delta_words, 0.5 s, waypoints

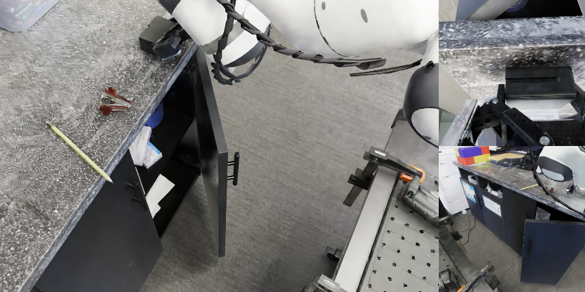R -117 772 684, -62 72 31, -46 -2 -89, 71. Camera 798, 0 88 48, 100 0 0

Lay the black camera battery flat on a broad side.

R down 7 away 1 tipaway 1 close 40
